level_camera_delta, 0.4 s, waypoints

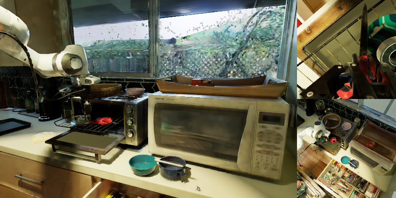R -303 258 867, 7 100 5, -51 0 86, 26. Camera 436, 0 19 98, 100 1 0

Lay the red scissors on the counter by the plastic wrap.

R500517504500498500499
